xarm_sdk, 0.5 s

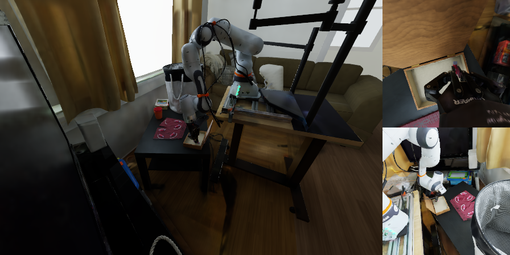R 230 341 44, -31 7 -95, 21 98 0, 13. Camera -36 1172 744, 29 -78 -55, -94 -35 0
arm.set_servo_cartesian([230.0, 340.9, 43.6, 179.8, -18.4, 167.8])
arm.set_gripper_position(123)

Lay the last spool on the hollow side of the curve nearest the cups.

arm.set_servo_cartesian([327.3, 272.8, 105.0, 180.5, -17.5, 158.4])
arm.set_gripper_position(1)
